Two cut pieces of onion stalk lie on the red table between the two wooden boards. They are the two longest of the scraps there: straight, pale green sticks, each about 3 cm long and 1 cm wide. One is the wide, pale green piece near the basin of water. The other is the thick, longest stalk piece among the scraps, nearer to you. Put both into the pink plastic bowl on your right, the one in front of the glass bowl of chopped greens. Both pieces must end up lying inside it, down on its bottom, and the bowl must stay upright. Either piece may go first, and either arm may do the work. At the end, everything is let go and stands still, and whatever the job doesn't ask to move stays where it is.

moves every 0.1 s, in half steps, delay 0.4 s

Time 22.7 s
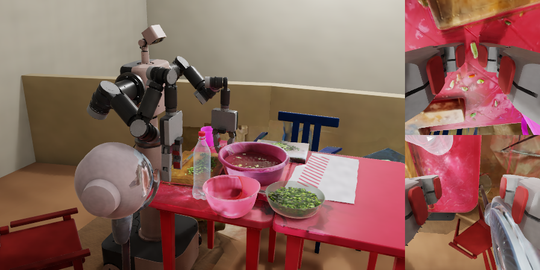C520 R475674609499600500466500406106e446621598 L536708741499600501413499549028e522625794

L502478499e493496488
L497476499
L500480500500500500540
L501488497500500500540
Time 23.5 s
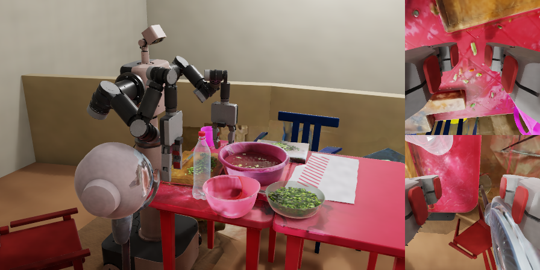C520 R475674609499600500466500406106e446621598 L536698741499600500413499549060e521621792

hold
hold
L503498501486498507500
L506496500471498513500
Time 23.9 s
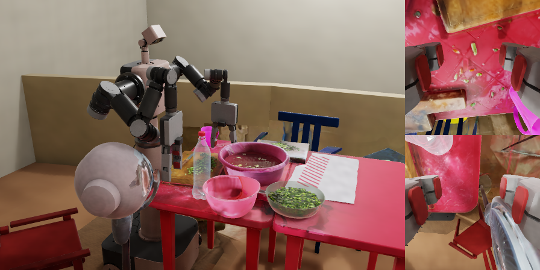C520 R475674609499600500466500406106e446621598 L536698740499600500413499549105e522621793

L510496503467496514500
L508496504469494515500
L508498504469494515500
L508498504468494516500
L506500504468494516500
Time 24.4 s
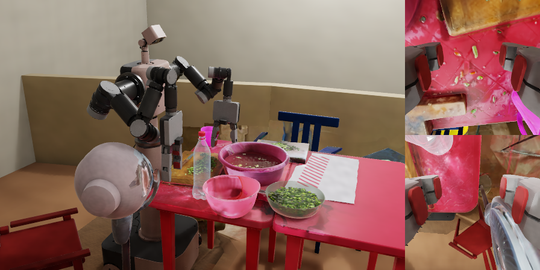C520 R475674609499600500466500406106e446621598 L536697740493599486412501548105e524627801

L504500505468494516500
L503502508469496515500
L505502507469496515500
L502502506468494518500
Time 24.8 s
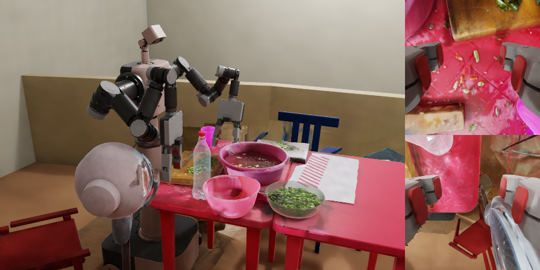C520 R475674609499600500466500406106e446621598 L537696740482591462411501545105e525637816

L502504506468494518500
L502504506469494515500
L500504506471494515500
L499504504483496511500
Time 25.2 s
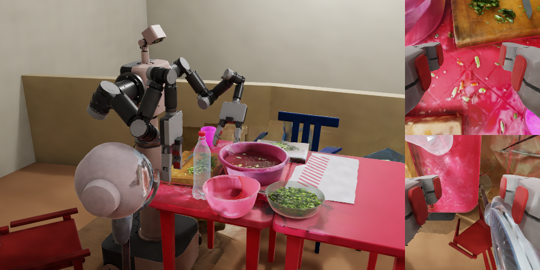C520 R475674609499600500466500406106e446621598 L538695741474576440410502542105e520646829

L499504504486496509500
L499502503480498509500
L499504504478496510500
L501504504489496506500
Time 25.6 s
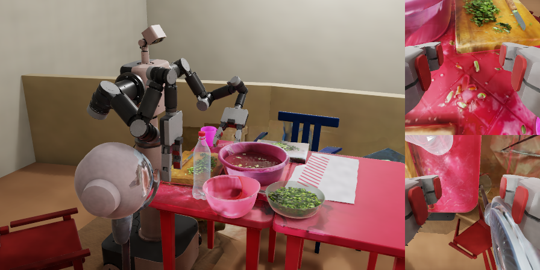C520 R475674609499600500466500406106e446621598 L538696742469557424408501539105e515651835

L499502503491498505500
L499502503486498507500
L499504504484498510500
L499504504484498508500
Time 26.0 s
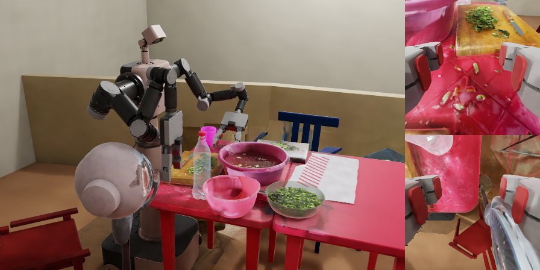C520 R475674609499600500466500406106e446621598 L538697742467545417407500537105e514652837

L501500502491498505500
hold
hold
hold
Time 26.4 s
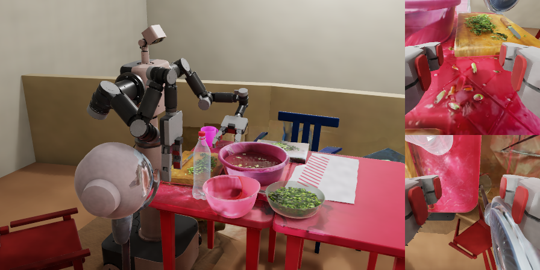C520 R475674609499600500466500406106e446621598 L537698743466534412407500536105e515650838

hold
L497504497499502496460
L494506494495504493460
L492506495496502495464
L494508496499500498460
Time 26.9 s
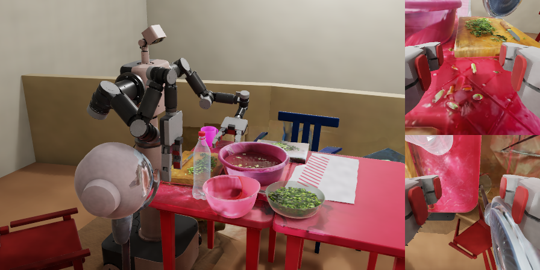C520 R475674609499600500466500406106e446621598 L537698743466531411407499536105e516649838

L494508496
L497506497
L497508497
L497508497
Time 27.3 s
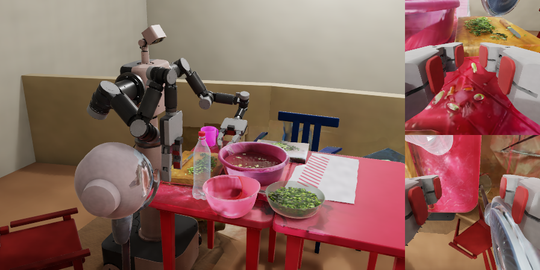C520 R475674609499600500466500406106e446621598 L536699743466531411407503537028e516650838

L497506497
L497504497
L497504499
L497506499
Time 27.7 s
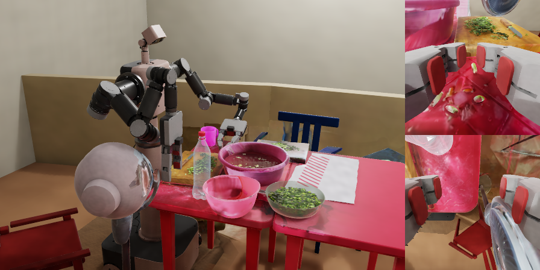C520 R475674609499600500466500406106e446621598 L536700742466530411407503536024e515650837

L499504498
L499504498
L498506501
L498504501
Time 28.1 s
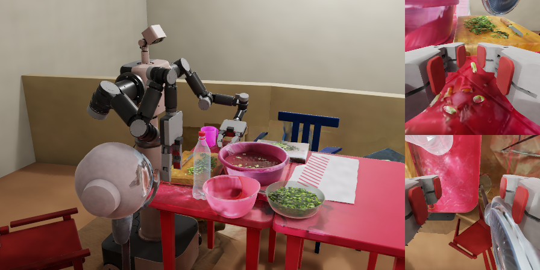C520 R475674609499600500466500406106e446621598 L536701741466530411407503536025e515651837

L499504498
L499504498
L500504500
L500504500
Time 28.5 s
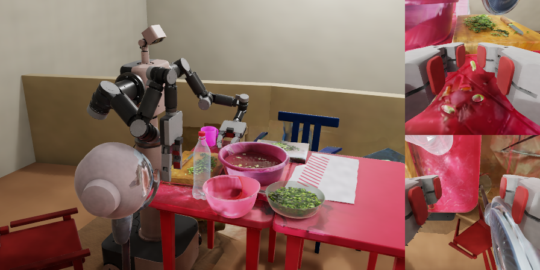C520 R475674609499600500466500406106e446621598 L535702741466530411407503536026e515650837

L500504500
L500504500
L500504500
hold
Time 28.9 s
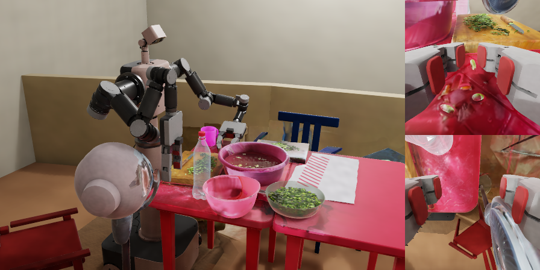C520 R475674609499600500466500406106e446621598 L535703741466530411407503536026e515650837

hold
hold
hold
hold
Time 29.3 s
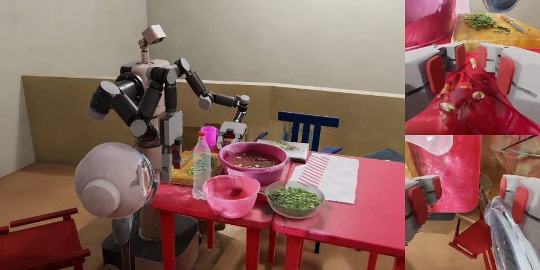C520 R475674609499600500466500406106e446621598 L535704741466530411407503536027e516650836

hold
hold
hold
hold
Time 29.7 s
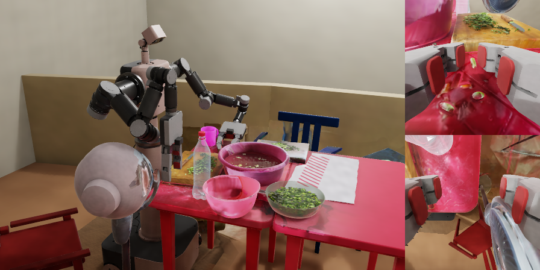C520 R475674609499600500466500406106e446621598 L535704741466530411407503536028e516649836

hold
hold
hold
hold
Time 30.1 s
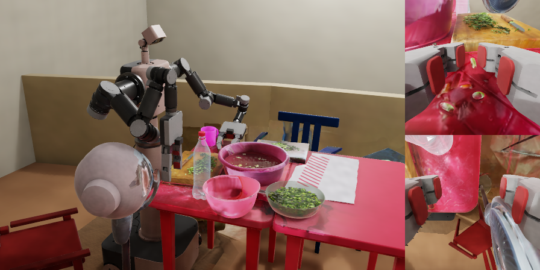C520 R475674609499600500466500406106e446621598 L535704741466530411407503536028e516649836

hold
hold
hold
hold
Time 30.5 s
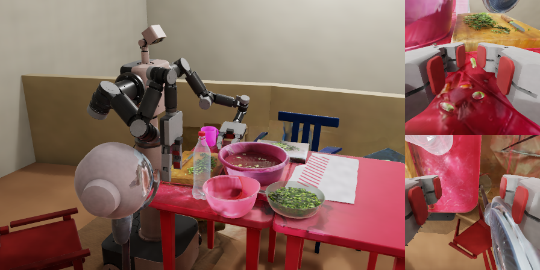C520 R475674609499600500466500406106e446621598 L535704741466530411407503536027e516649836

hold
hold
hold
hold
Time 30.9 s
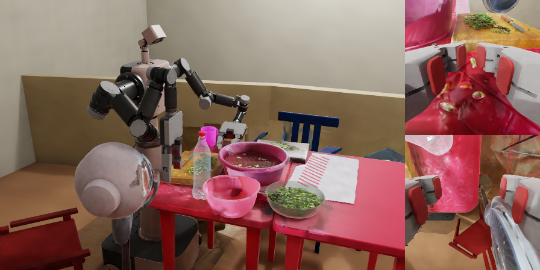C520 R475674609499600500466500406106e446621598 L535704741466530411407503536026e516649836

hold
hold
hold
hold
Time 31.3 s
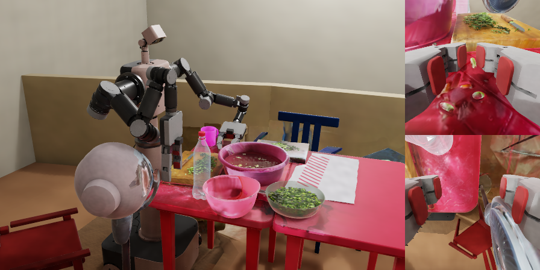C520 R475674609499600500466500406106e446621598 L535704741466530411407503536026e516649836

hold
hold
hold
hold
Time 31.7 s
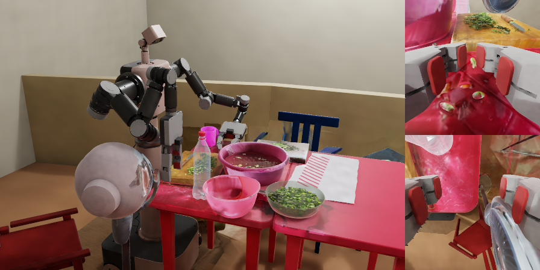C520 R475674609499600500466500406106e446621598 L535704741466530411407503536025e516649836

hold
hold
L496506499501502502500
L491514499
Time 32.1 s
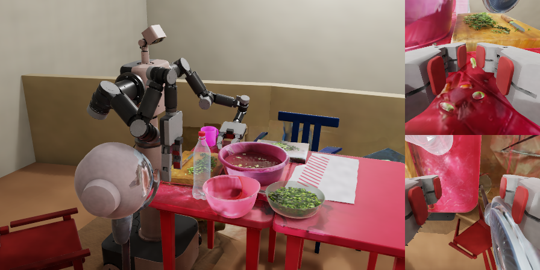C520 R475674609499600500466500406106e446621598 L535704741466530411407503536024e516649836

L496510499
L500506500e513486495
L500504500501500502493e513484495
L500502500501500502493
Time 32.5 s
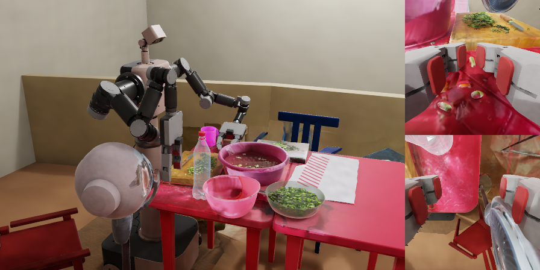C520 R475674609499600500466500406106e446621598 L535705741465530411407502537024e517648836

L500502500501500502496
L498502501501500502493
hold
hold
